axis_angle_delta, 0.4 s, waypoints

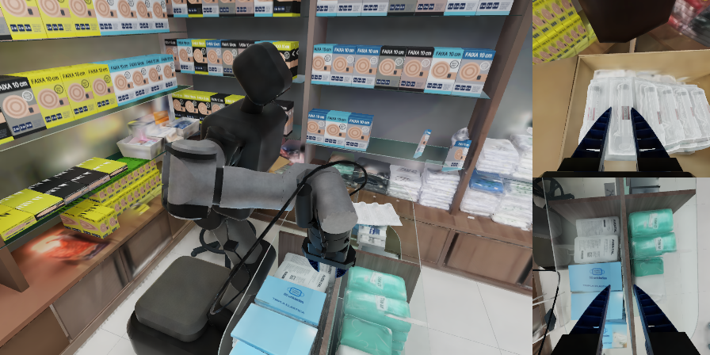R 341 -300 129, 3 31 -95, 100 -8 1, 42. L -506 526 -156, -47 44 -76, 68 73 -1, 32. Camera 378 -844 693, -31 82 -48, 94 35 0

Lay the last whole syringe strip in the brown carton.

right position: 0.0 0.0 0.0; gripper: 4.3
left position: 0.5 -0.8 -1.3; rotation: -0.58 -0.78 0.21 0.3; gripper: 0.0
